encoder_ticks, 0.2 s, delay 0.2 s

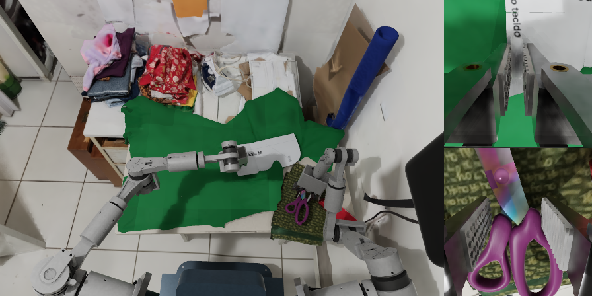R joints -65 97 113 -117 9 143 28, 380 -308 54, -7 4 -100, -43 -90 0, 39. L joints 2 102 -24 -59 -65 83 -97, 494 -43 80, 22 -11 -97, 22 -96 16, 8. Camera -44 -7 1256, 47 2 -88, 3 -100 -1
1313,3146,3330,721,2153,3681,2366,39,2076,3214,1772,1379,1309,2990,949,8

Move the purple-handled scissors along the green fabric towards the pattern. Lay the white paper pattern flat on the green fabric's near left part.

1313,3146,3330,721,2153,3681,2365,0,2153,3216,1709,1287,1350,3092,840,0
